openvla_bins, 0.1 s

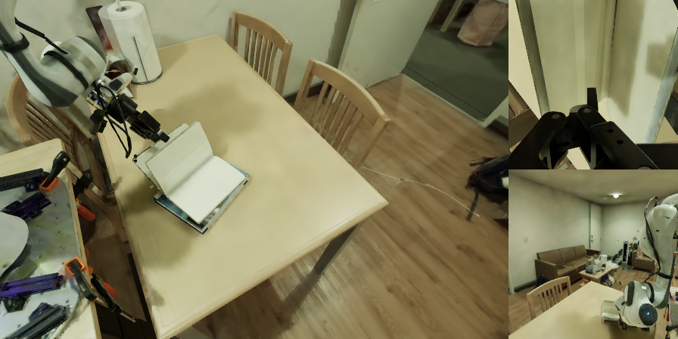R -285 -90 806, 68 61 41, -58 10 81, 56. Camera 722, 1 -61 -79

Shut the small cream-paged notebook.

137 131 121 136 115 142 162
